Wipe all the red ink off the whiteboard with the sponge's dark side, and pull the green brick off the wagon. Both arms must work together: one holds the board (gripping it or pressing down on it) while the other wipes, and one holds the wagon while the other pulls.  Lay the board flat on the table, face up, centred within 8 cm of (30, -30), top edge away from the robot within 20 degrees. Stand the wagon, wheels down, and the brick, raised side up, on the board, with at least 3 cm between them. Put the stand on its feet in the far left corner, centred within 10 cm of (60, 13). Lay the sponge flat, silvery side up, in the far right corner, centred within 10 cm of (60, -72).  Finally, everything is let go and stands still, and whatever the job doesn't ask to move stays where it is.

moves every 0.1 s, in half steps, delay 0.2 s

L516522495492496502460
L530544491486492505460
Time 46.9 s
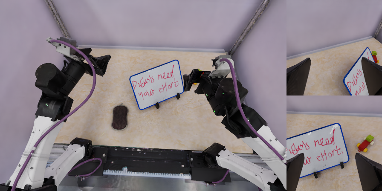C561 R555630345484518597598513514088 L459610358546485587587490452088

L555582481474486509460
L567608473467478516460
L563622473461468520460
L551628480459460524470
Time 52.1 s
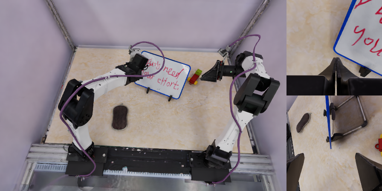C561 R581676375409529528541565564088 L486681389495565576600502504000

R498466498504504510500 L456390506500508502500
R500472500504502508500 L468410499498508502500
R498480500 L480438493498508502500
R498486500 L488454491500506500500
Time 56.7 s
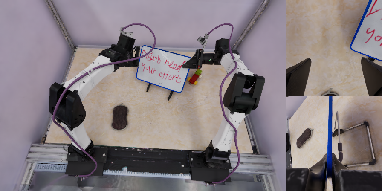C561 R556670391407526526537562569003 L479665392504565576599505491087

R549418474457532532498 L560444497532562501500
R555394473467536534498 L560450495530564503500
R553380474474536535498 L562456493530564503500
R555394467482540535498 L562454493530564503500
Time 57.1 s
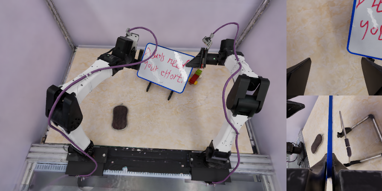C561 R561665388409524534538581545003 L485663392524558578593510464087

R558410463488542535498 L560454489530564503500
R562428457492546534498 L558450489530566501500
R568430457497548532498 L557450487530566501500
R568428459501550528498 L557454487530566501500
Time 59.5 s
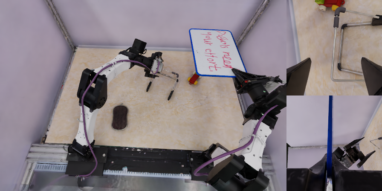C561 R595633353480502598496600497003 L528680392589546500472555422087

R502492502504500496498 L517486467496516494500
R500492500 L517488467494514494500
R498494498 L517490467494514496500
R498494498 L515490471494512496500
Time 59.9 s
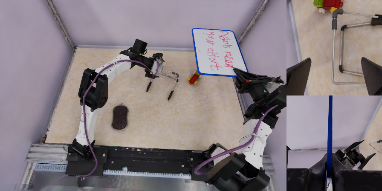C561 R597633354482502598496600497003 L528680392589545497469557424087

R496496498 L511492479496508496500
R498496498 L503500488
L498504496
L496506500
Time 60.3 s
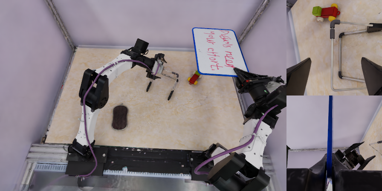C561 R597633354482502598497600498003 L531678388590543492466557425087

L496506500
L496506502
L496506502
L496506502
L496506502
L496502502
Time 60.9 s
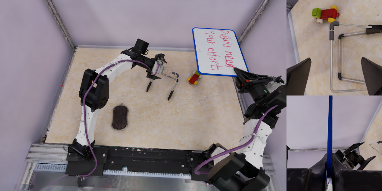C561 R597633354482502598497600498003 L531678388590543491466556425087

L498498504
L498496506
L500494506
L498494506
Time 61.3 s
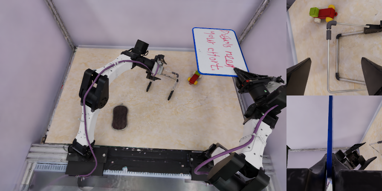C561 R597632353482501598497600498003 L531679387590543491465556424087

L500494506
L509512522502500500485
L520530537502504500485
L530550551502504500475
L534570550498506502485
L527570531494506504484
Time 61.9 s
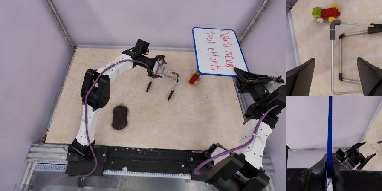C561 R597632353482501598497600498003 L534681392590542492466558426069

L521552521496506502493
L510524506498504502460
L504506500500504500460
L502498496500504500460
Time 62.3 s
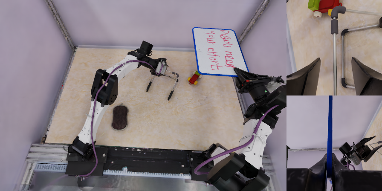C561 R597632353482501598497600498003 L537691397589544490464556425048

L502496496500504500482
L502496496500504500491
L502498496
hold
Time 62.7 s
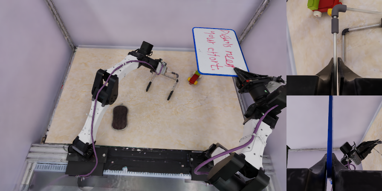C561 R597632353482501598497600498003 L537691397589544490464556426005

hold
L502476498
L502452498
L478428505498494498496
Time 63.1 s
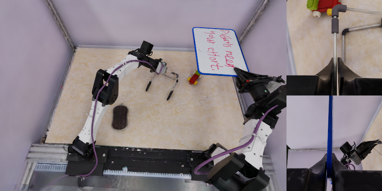C561 R597632353482501598497600498003 L537691397589545489463556426005

L454416510498486498496
L409438518496474500496
L371438530498462498496
L344432549506450496496
